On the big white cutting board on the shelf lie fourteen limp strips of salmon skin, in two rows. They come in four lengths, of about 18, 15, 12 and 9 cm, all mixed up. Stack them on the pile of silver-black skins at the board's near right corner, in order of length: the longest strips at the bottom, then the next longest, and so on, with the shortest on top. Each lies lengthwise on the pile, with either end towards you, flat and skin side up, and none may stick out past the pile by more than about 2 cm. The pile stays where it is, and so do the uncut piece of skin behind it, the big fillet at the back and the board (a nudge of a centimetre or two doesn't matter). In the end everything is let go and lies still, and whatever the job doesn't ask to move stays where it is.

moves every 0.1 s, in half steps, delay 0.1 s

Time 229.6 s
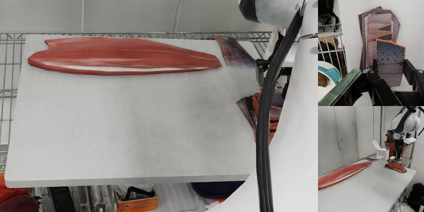C540 R588655451502600500400502490043e554529354

R511538527
R511534527
R511534527
R510532525
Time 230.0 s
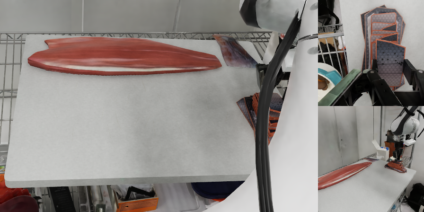C540 R590658451502600499401502490043e555532355

R507528525
R503524523
R501520523
R501518523
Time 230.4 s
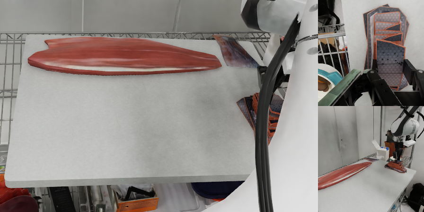C540 R591660452502600499401502490043e555534356

R499518521
R499518521
R500518518
R501514514
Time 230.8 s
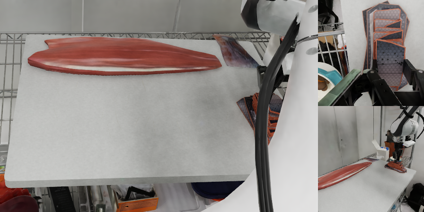C540 R591661454500600500401500490043e556535357

R499508508
hold
R497496500
R496494498
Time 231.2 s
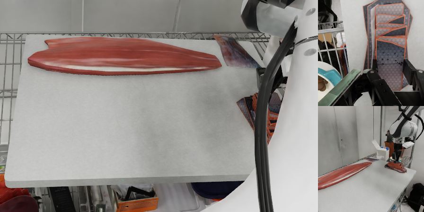C540 R591663455500600500401500490043e556538358

R497496497
R499496496
R501496494
R501496494
R499496496
R499496496
R499496496
R499496496500500500521
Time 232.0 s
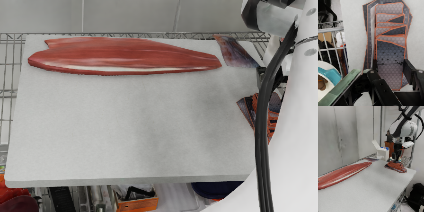C540 R591663455499600500401499490043e556538358

R499496496500500500521
R499486496500500500527
R499478496500500500521
R498456494499500498523
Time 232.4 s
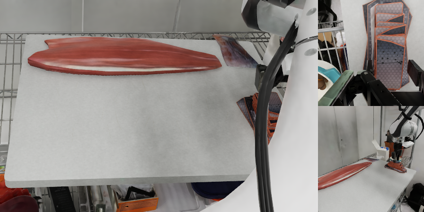C540 R591662455499600500401499490062e556537358

R498438494499500498514
R499420493499500498518
R501410492499500498513
R504416489497500497507
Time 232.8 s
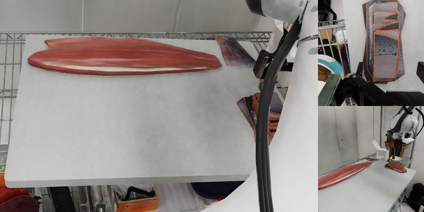C540 R590652456498600500401498490088e556533355

R506426488
R507456487
R507482487498500494500
R508502488498500494500
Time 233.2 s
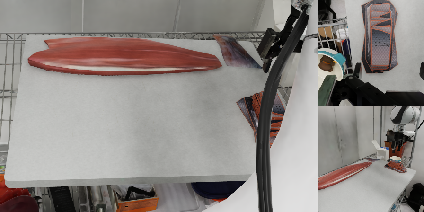C540 R590642456497600501401497490088e555528353

R508510488498500494500
R510510490499500493500
R511506494499500493500
R510504497499500493500
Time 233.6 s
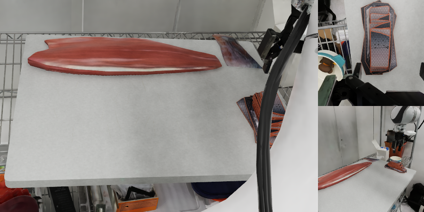C540 R590642455497600500401497490088e555527352

R508500501501500494500
R503500503
hold
hold
